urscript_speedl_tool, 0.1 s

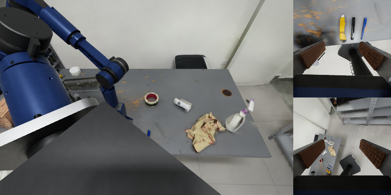R 573 103 -162, 37 81 46, 25 39 -89, 75. L -142 649 326, 0 100 -1, 99 0 -15, 75. Base. Head 40 52. Camera 871, -1 78 62, 100 1 0

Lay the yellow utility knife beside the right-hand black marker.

halt
